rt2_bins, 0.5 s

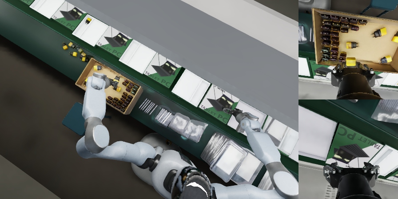R 621 -185 148, 44 25 -86, -41 91 5, 103. L 307 659 273, 38 4 -92, -14 99 -1, 38. Camera 137 264 1368, 17 10 -98, 53 -85 0

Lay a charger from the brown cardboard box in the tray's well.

0 137 116 126 146 138 104 1 157 75 128 128 130 124 196
